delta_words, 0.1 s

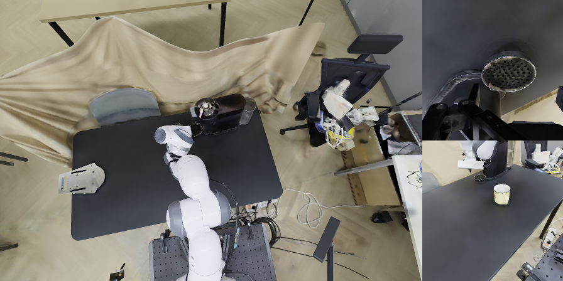R -137 1160 443, 29 87 39, -76 -4 64, 89. Camera 1258, 0 95 31, 100 0 0

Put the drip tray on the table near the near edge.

R left 4 down 17 near 8 tipnear 3 cw 1 tipright 1
